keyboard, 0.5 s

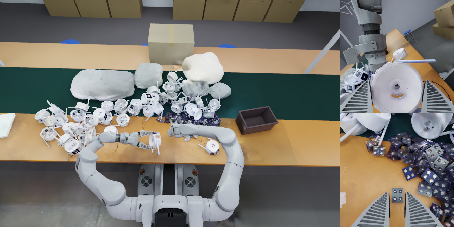R 41 1332 703, -11 89 44, 98 1 22, 33. L -95 1227 576, 95 30 8, -8 49 -87, 108. Camera 1373, 2 83 55, 100 -2 0

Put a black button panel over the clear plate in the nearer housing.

R> a1 f3 w1 L> x40
